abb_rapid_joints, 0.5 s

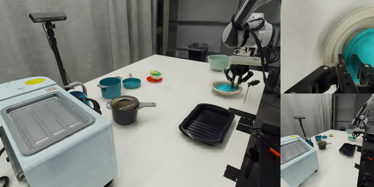R joints -31 26 -21 -125 19 149 12, 339 -443 43, 1 1 -100, 98 21 1, 18. Camera 294 502 435, 50 -74 -46, -84 -55 -3
MoveAbsJ [-31.1,25.7,-20.6,-125.1,19.3,148.8,12.1], vmax, fine, tool0;
g_MoveTo 18.0;

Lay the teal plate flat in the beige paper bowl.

MoveAbsJ [-31.4,25.4,-20.3,-125.6,19.4,149.3,11.8], vmax, fine, tool0;
g_MoveTo 0.3;
